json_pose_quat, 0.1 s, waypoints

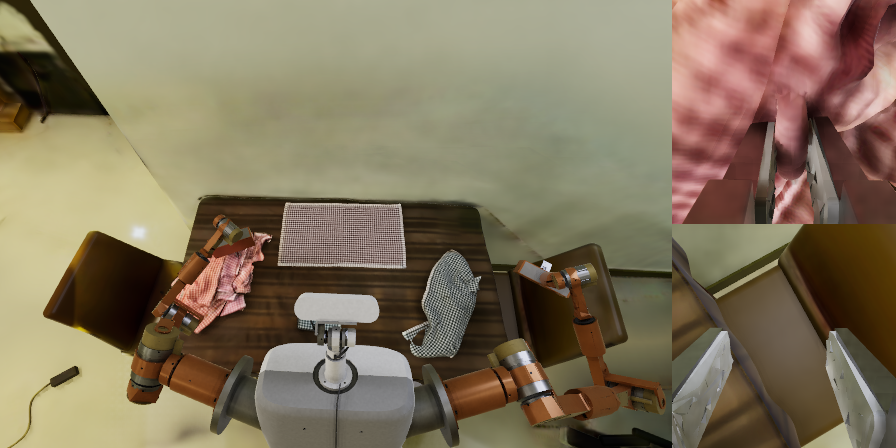R 402 -653 195, 41 -24 -88, -50 -87 0, 33. L 515 418 46, 6 2 -100, 41 -91 0, 8. Camera -133 -17 1427, 50 3 -86, 5 -100 -1
{"right": {"position": [0.402, -0.653, 0.195], "rotation": [0.063, 0.936, -0.252, 0.238], "gripper": 0.033}, "left": {"position": [0.515, 0.418, 0.046], "rotation": [0.006, -0.978, -0.208, -0.029], "gripper": 0.008}}

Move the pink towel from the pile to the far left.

{"right": {"rotation": [0.062, 0.936, -0.256, 0.234], "gripper": 0.032}, "left": {"position": [0.515, 0.418, 0.048], "rotation": [0.004, -0.978, -0.206, -0.029], "gripper": 0.000}}
